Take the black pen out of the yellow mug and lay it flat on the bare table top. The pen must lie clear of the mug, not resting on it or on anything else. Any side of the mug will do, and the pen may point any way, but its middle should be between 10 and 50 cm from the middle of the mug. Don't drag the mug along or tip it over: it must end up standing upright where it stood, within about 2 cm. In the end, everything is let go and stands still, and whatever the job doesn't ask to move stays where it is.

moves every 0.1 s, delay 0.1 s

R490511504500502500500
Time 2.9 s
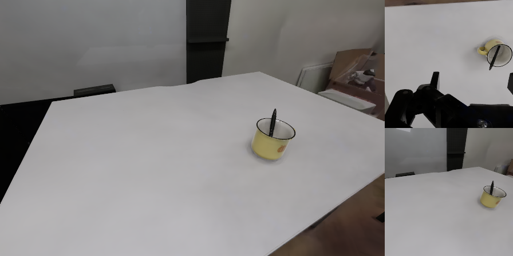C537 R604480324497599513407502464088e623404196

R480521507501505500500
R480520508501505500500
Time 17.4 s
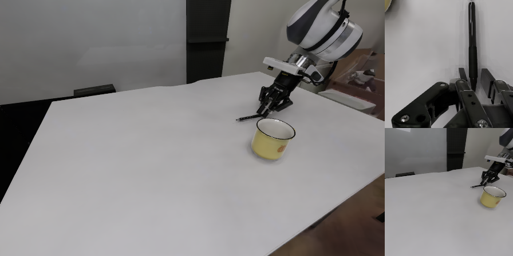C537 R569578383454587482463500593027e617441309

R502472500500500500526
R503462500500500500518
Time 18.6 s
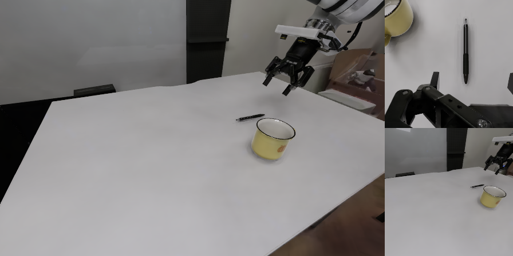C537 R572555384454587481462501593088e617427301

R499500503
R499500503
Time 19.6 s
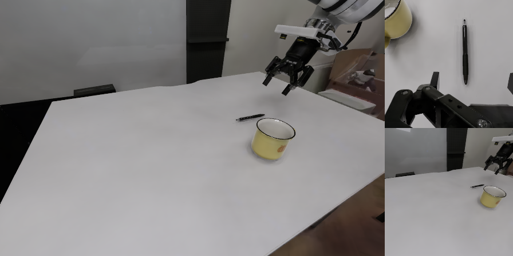C537 R572555384454587481464501593088e617427301

R500502501
hold
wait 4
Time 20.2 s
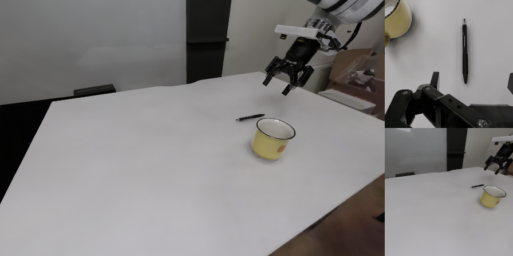C537 R572555384454587481464501593088e617427301

hold
hold
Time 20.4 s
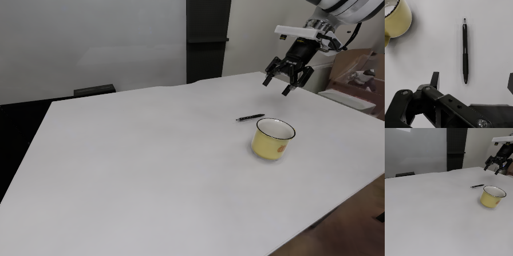C537 R572556384454587481464501593088e617427301

hold
hold
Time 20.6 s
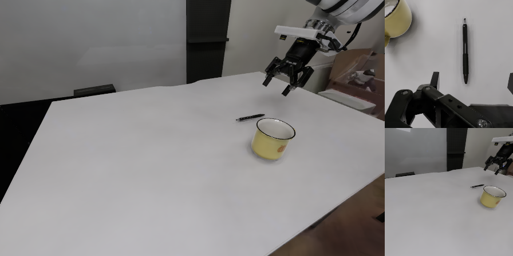C537 R572556384454587481463501593088e617427301

hold
hold
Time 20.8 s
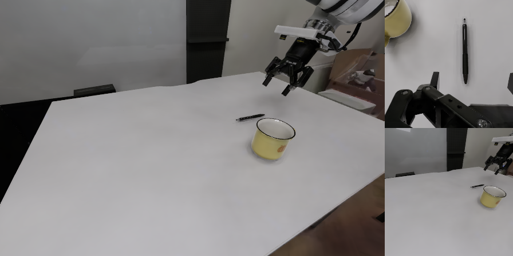C537 R572555384454587481464501593088e617427302

hold
hold
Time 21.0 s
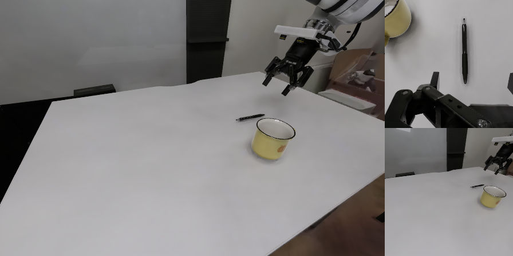C537 R572555384454587482464501593088e617427302

hold
hold
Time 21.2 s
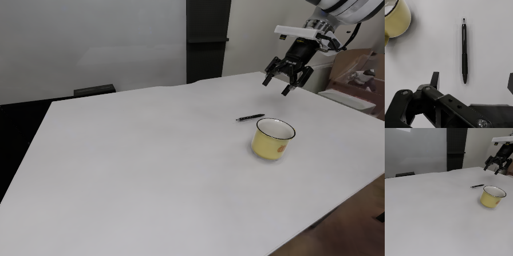C537 R572556384454587482464501593088e617427302

hold
hold
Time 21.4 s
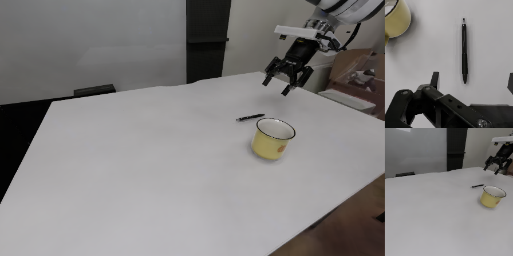C537 R572556384454587482464501593088e617427302

done
